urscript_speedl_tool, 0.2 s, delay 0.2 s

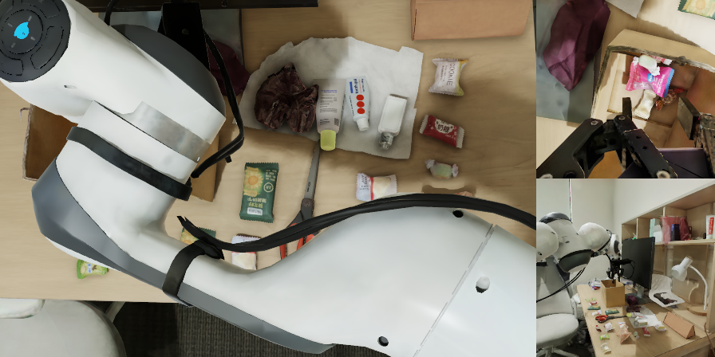R -251 681 204, -8 99 11, 14 12 -98, 48. Camera 868, -15 97 17, 99 15 0

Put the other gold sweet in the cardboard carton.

speedl(in_tool([0.110, 0.081, 0.002, -0.04, 0.04, 0.06]), a=5)
rq_move(118)
